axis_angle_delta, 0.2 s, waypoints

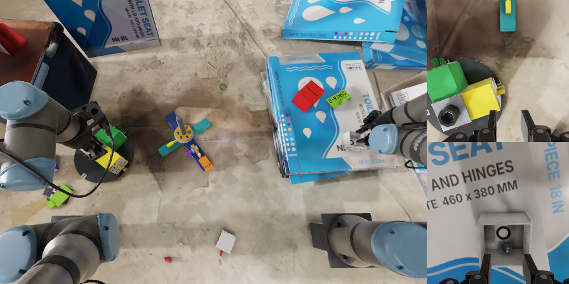R 356 -562 193, 2 7 -100, -99 16 -1, 36. L 282 355 292, 2 -2 -100, -82 -57 0, 28. Camera 75 7 945, 33 -1 -94, -1 -100 1

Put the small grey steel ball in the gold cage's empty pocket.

right position: 0.0 0.1 -0.4; rotation: 0.00 1.00 -0.03 0.2; gripper: 2.6
left gripper: 2.8
